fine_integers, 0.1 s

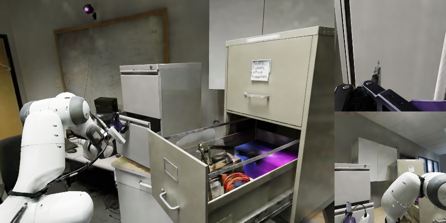R 680 336 372, 82 -13 56, 55 -11 -83, 83. Camera -190 -546 674, 81 53 -23, 54 -84 -4
67995,33627,37170,-7268,8372,-15900,8340

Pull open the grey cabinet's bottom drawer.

60988,35062,38127,-7097,8307,-16029,8340
